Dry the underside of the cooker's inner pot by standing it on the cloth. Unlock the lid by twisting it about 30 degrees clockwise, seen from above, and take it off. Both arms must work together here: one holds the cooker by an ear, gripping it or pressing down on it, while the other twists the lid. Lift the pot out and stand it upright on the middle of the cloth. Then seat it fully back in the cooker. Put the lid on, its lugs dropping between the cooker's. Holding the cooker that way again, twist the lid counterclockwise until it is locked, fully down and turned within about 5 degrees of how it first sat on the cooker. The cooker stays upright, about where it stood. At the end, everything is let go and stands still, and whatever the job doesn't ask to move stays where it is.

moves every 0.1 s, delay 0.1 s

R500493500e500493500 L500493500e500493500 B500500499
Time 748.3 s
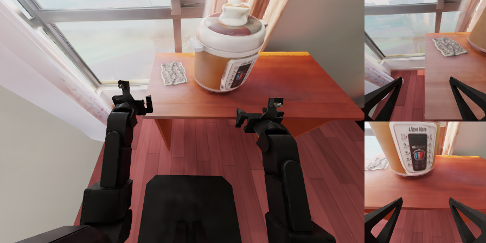C560 R563598323501535594600497500099e574608205 L447599342501536593600503498099e434611226

R500486501e501486501 L501484500e500486501
R500480501e501479501 L501478501e500479501
R500474500e501473500 L500472500e500473500
R500469500e501469500 L500468500e500469500
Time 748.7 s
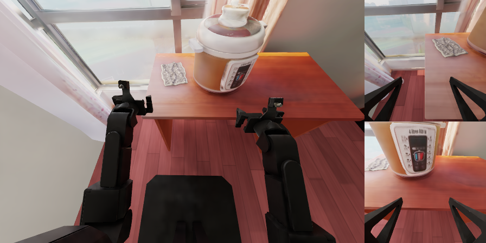C561 R565595319501535594600497500099e576605202 L449596338501536593600503498099e436608222

R500465500e501465500 L500464500e500465500
R500461500e501461500 L501460501e500461500
R500458501e500457499 L500456501e500457500
R500456502e500453499 L499453502e500453499
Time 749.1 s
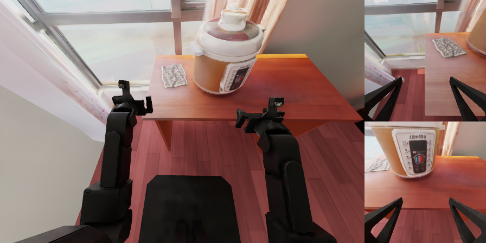C560 R567595319503536593600497498099e577606202 L451595340502538592600503497099e437608225

R501455503e500449498 L498454502e500449497
R501455502e500444496 L498455502e501445495
R500455502e499440494 L499455502e501442493
R500456502e498436491 L499455501e502438491
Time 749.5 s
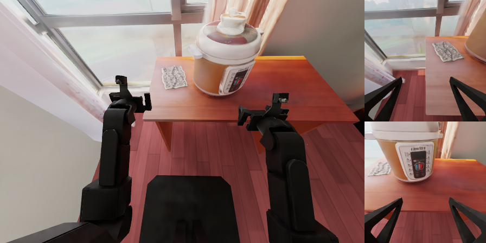C560 R567591317504536593600497497099e576606203 L450592339501538592600503497099e435609226

R500456502e497432489 L499455501e502434489
R500463502e496434487 L500462502e503437487
R500470502e495437485 L500469502e504440485
R500470501e495433484 L501468501e505437484
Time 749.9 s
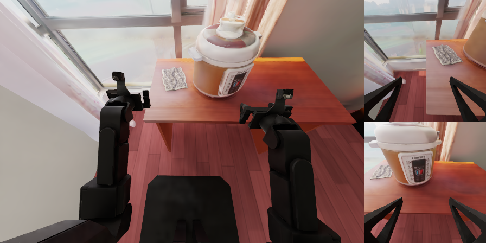C560 R566586320503535594600497498099e577605207 L448587341501537593600503498099e434607229

R500473501e495436484 L501471500e505440484
R499469501e495432484 L501466501e505436484
R500472501e495435484 L500471501e505439484
R500468501e495431484 L501466501e505435484
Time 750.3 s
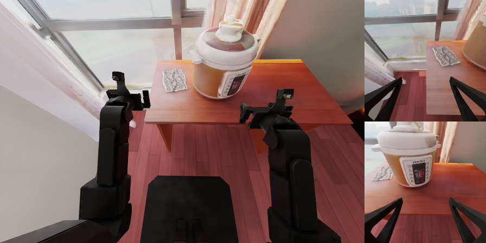C560 R565587319503536593600497498099e576606206 L447588339500537593600503499099e434608227

R500471501e495434484 L500469501e505438484
R499473501e495437484 L501472501e505441484
R500470501e495433484 L501468501e505437484
R500473501e495436484 L501471500e505440484
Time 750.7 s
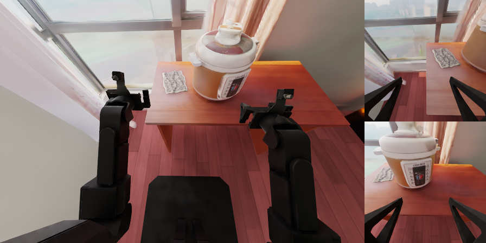C560 R565586318503535594600497498099e576605204 L448587339501537593600503498099e433607227

R500469501e495432484 L501467500e505436484
R500472501e495435484 L501471501e505439484
R500468501e495431484 L501466501e505435484
R500471501e495434484 L501469501e505438484
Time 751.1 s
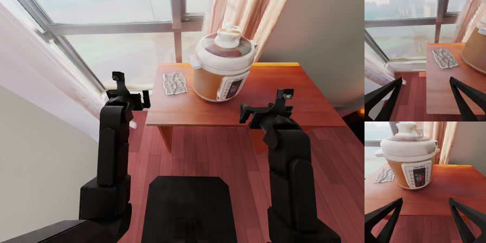C560 R566588319503536593600497498099e577607205 L448589339501538593600503498099e434609228

R499473501e495437484 L501472501e505441484
R500470501e495433484 L501468501e505437484
R500473501e495436484 L501472500e505440484
R500469501e495432484 L501467500e505436484
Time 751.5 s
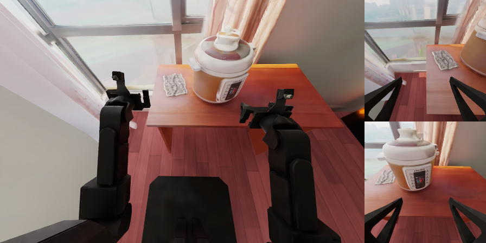C560 R566587318503535594600497498099e577606205 L449588339501537593600503498099e435608227

R500473501e495435484 L501471500e505439484
R500468501e495431484 L501466501e505435484
R500471501e495434484 L501470501e505438484
R500473501e495437484 L501472501e505441484
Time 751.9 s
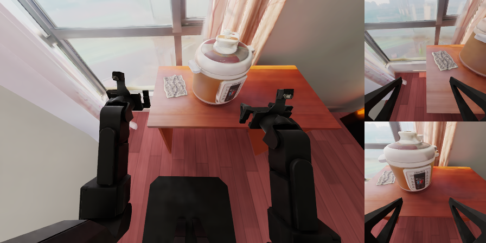C559 R564587321503536593600497498099e575606207 L447588341500537593600503498099e433608229

R500470501e495433484 L501468501e505437484
R500473501e495436484 L500471500e505440484
R500469501e495432484 L501467501e505436484
R500473501e495435484 L500471501e505439484
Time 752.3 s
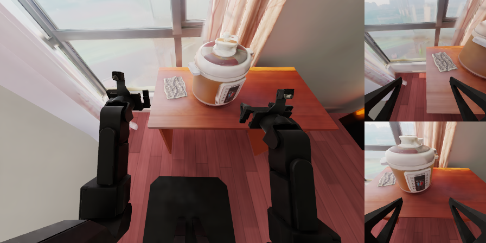C560 R566585320503535593600497498099e577603206 L449585340501537593600503498099e435605229

R500475501e495438484 L501474501e505442484
R500479501e495441484 L500477501e505445484
R500481500e495444485 L500479500e505448485
R500484500e495448486 L500481500e505451486
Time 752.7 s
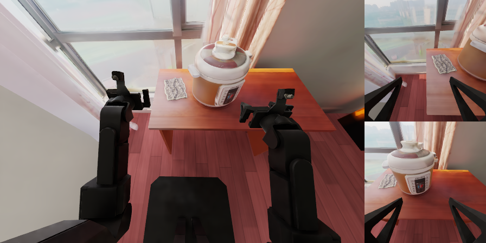C560 R566589320503533594600497498099e577608205 L449590340501535594600503498099e435610228

R500486499e496451486 L501483499e505454486
R500486500e496454487 L500484499e504457487
R500485500e496457489 L500484500e504459489
R500484500e496460491 L500483500e504462490
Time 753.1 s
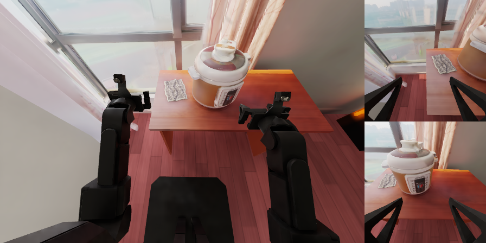C560 R565593316503534594600497498099e576608201 L448593336501536593600503498099e434610223

R500483500e497463492 L501483500e504465492
R500483500e497467493 L501483499e504468493
R499483500e497470494 L502483499e503471494
R499483499e497473496 L501483500e503474496
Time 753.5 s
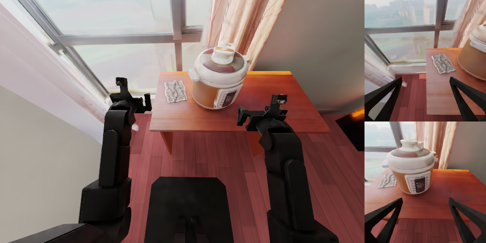C560 R567595319503535594600497498099e577607202 L450595339502536593600503497099e435609225

R500482500e498476497 L500482501e502477498
R500483500e499479498 L500483500e501480499
R500484500e499483499 L501484500e501483499
R500487500e499486499 L500487500e500486499
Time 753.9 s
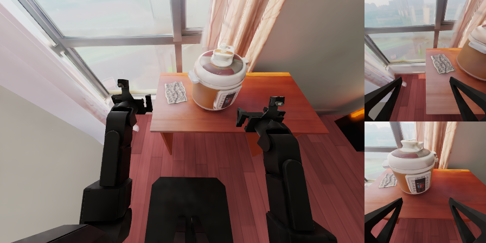C560 R567595319502535594600497499099e578606202 L450596339501536593600503497099e437609224

R500490500e499489499 L500490500e500489499
R500493500 L500493500
R500495501 L500495500
R500497501 L499497501
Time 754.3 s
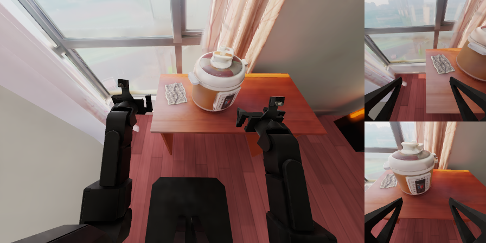C560 R567594318502535594600497499099e577604201 L450594338502537593600503497099e436607223

R500497501 L499497501
R500496501 L499497501
R500496501 L499497501
R500497501 L499498501
R500498501 L499498500
R500498501 L499498500
R500498500
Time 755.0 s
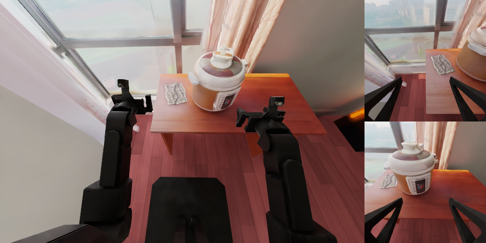C560 R567594318502535594600497499099e578604201 L450594338501536593600503497099e436607223

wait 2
R502496499497496499500 L502499497503503503460
R505494496494492498500 L505500494505505506460
R511485494492487496500 L507506487507509511460
R516478493491484494500 L511506484509512513477
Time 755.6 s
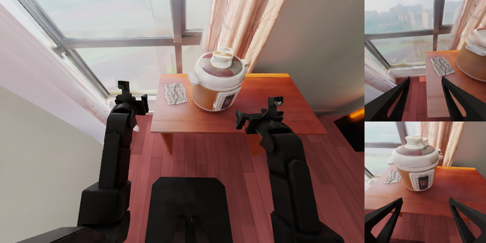C560 R566595316491546589599499511099e586601203 L451593337505527596599510492049e433606220

R516473495490481492500 L511509483509513515494
R514474495488479492500 L512507484510513515500
R512474497489479492500 L513509483509513514500
R511476497489480492500 L512510483509512514500
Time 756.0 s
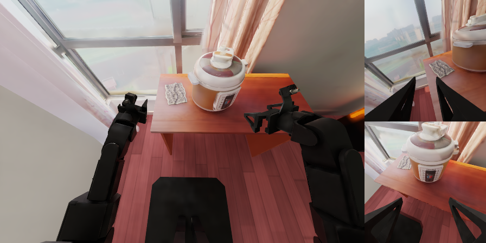C560 R568587312469562572591498542099e608591211 L456593331518511598593531479042e424602212

R507479498488480493500 L512512483509512514500
R506482501488480492500 L513512484509513514500
R503484503493478490500e548442536 L512512484508513514500
R501486503498476490500e545437531 L512512484508513514500
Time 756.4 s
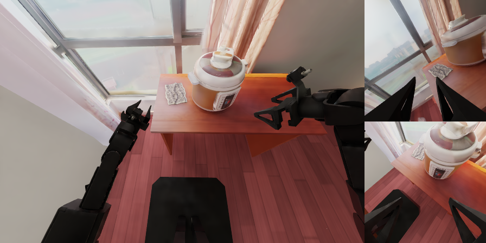C560 R568578310454575548569497572099e627574226 L461594325536498593578555471042e416598209

R502490500498475487500 L512512483509512515500
R498488503499476490500 L511512483509512514500
R493487504499476492500e513461537 L512512483509513513500
R495486506499477491500e511458539 L510511484509512515500
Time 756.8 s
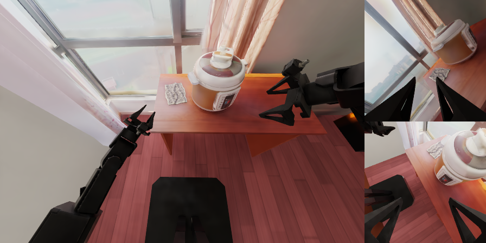C560 R566576309449581528536490593099e637561240 L468599319552491585560574471042e411597208

R497486506500477489500 L511512484509512514500
R490486508500477491500 L511511483509512514500
R484487507499476492500e491475547 L511512484508512514500
R482485509499476492500e490467549 L511510483509512514500
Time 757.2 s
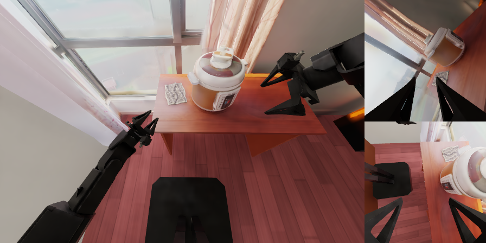C560 R561571310451586513504488599099e637550255 L472601314566490575542587475042e406594209

R486485508499476490500 L511509484510512514500
R484487509500476491500 L511509485510513513500
R482487509500475491500 L510509486510513514500
R485486509499476491500e478443543 L509507488511512514500
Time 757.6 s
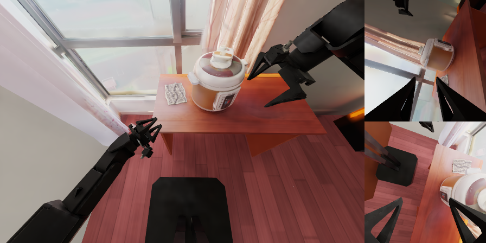C560 R554565311461592496465489593099e631535273 L477604306579493560521597484042e402592212

R486488509500477490500 L510504491511512514500
R488490508500477490500 L512506492510512514500
R488496506499478491500 L517503498508509510500
R491498506500480491500 L523503501505505506500
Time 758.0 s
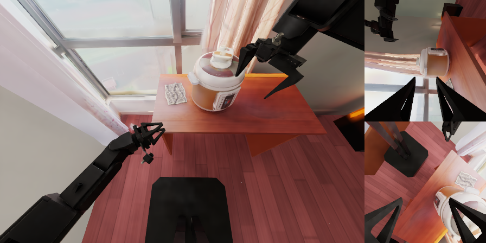C560 R548562313476596484434496575099e621519287 L482605303588499547502600498042e400591217

R490509503500489494500 L527502506502502502500
R486519500500496497500e485503512 L529500510
R490527497e493514506 L519499507
R493526493 L508499503
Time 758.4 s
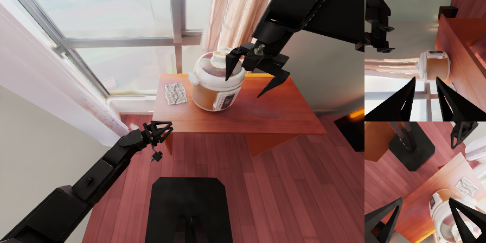C560 R542564313483597483425499566099e613513293 L489603306589500545501600500042e401591221

R498517495 L501502500
R498506496 L501502500
R499498499 L501502500
R499497500
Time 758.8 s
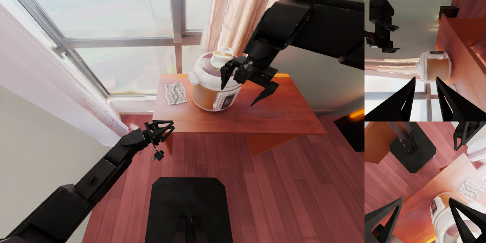C560 R542570312483597481426500567099e612517294 L489603306589500545500600500042e402591221

R499498499
R499498499
R499498499
hold
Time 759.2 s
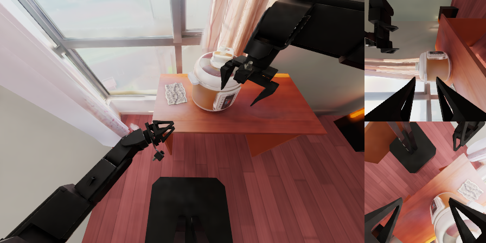C560 R542569312483597481426500567099e612517295 L489603306589500545500600499042e403591222

L501498501
L501498501
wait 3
B503496503
B506493506
B510489509
B513486510
B514485511
B514485511
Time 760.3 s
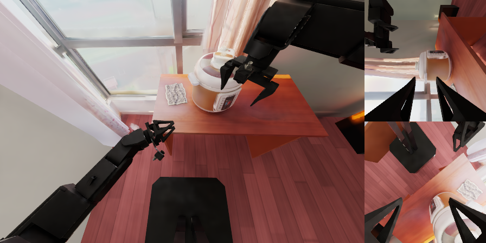C559 R541571316483597481426500567099e612518297 L489605310589500545500600499042e402593226

B514485510
B514485510
B514485510
B515485511
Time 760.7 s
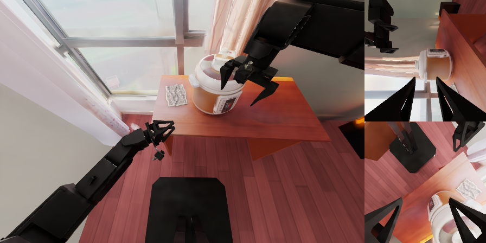C560 R543566312483597481425500566099e614514294 L491600305589500545500600499042e404588221

B515485511
B515485511
B514484511
B514484511
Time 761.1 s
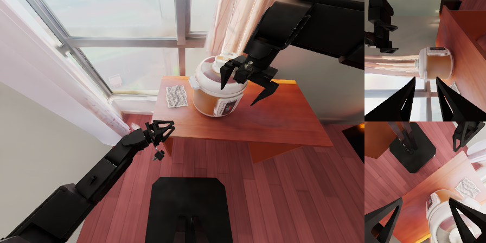C560 R540573314483597481424500565099e611520297 L488606307588500547500600499042e403595221

B514484511
B514485511
B515485511
B515485511
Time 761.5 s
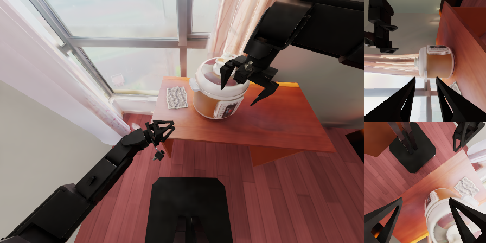C559 R540570315483597481425500567099e610517297 L488604309589500545500600499042e401592225

B515485511
B514485511
B514484511
B514485511
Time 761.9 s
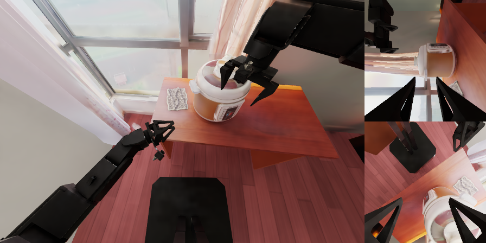C560 R545572313483597481426500567099e615519295 L493606307589500545500600499042e405594223

B514484510
B514485510
B514485511
B514485511
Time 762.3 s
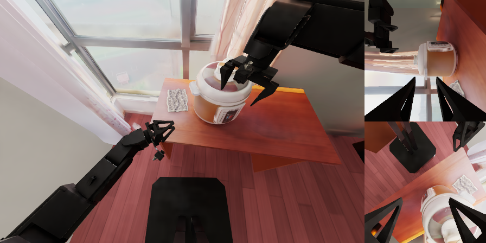C559 R541570315483597481425500566099e612518297 L489604308589500546500600499042e403592224

B514485511
B515484511
B515484511
B515484511
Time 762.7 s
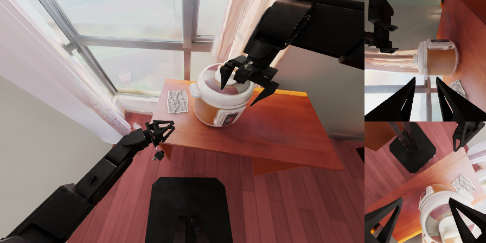C560 R543571310482597481426500567099e613519291 L491605304590500544500600499042e403593221

B514484511
B514485511
B514485510
B514485510
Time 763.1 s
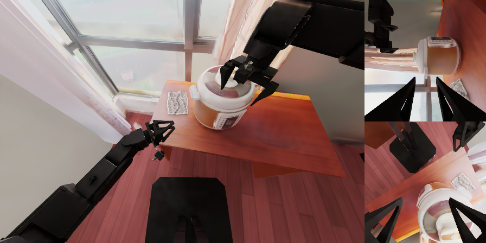C560 R537570315483597481425500566099e608518298 L485604309589500546500600499042e399592224

B514485511
B514484511
B514484511
B514484511
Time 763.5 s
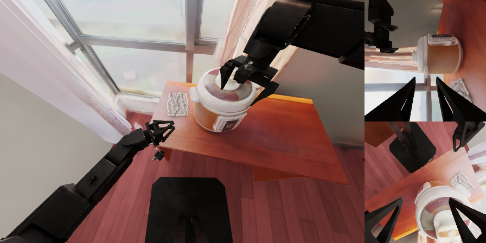C560 R543571319483597481424500565099e614519303 L492605312588500547500600499042e406593226

B515485511
B515485511
B515485511
B514485511
